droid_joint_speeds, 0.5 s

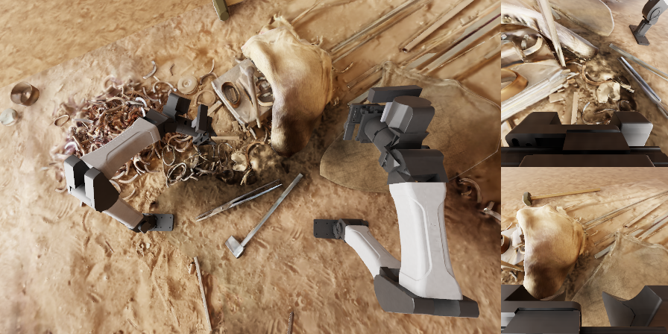R joints 1 71 71 -42 0 -1, 329 -382 209, 73 1 -69, 2 -100 1, 74. L joints -27 115 84 -37 43 51, 342 111 49, -7 -73 -68, -99 -1 11, 32. Camera 119 -126 794, 15 11 -98, 2 -99 -11

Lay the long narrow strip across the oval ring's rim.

[0.00, 0.00, 0.00, 0.00, 0.00, 0.00, 0.00, 0.00, 0.00, 0.00, 0.00, 0.00, 0.00, 0.55]
